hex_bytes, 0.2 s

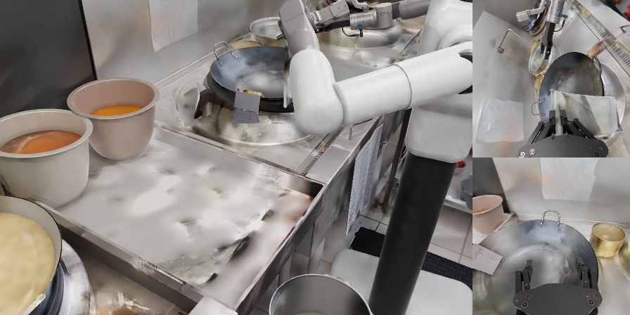R 288 529 1641, -94 24 24, 25 2 97, 70. L 197 426 1281, 21 37 90, 43 79 -43, 9. Camera 875, 0 56 83, 100 0 0

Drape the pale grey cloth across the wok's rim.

8008008008008008000668BF7BA8E07E58C08AFFFF
